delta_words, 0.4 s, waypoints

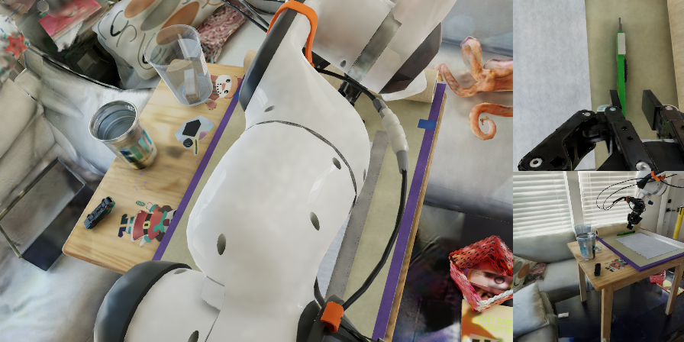R -1 663 556, -39 90 21, 42 -2 91, 28. Camera 724, -19 82 54, 97 22 0

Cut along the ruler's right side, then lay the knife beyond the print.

R left 12 up 81 near 27 tipnear 1 open 1
